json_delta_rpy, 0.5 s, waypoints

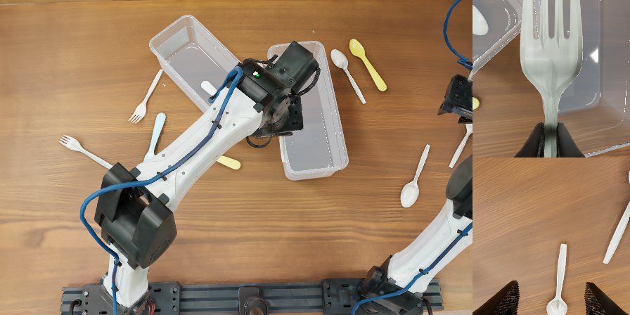R 359 -433 122, 0 5 -100, -43 -90 -5, 43. L 327 -64 160, 17 -23 -96, 1 -97 24, 8. Camera 21 29 903, 31 0 -95, -2 -100 0

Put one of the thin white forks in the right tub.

{"right": {"position": {"x": -13.4, "y": -69.4, "z": -33.9}, "rotation": {"roll": -2.4, "pitch": 0.8, "yaw": -9.3}}, "left": {"position": {"x": 23.6, "y": -74.2, "z": -21.8}, "rotation": {"roll": -0.2, "pitch": -1.2, "yaw": 1.7}, "grip": 0.00}}
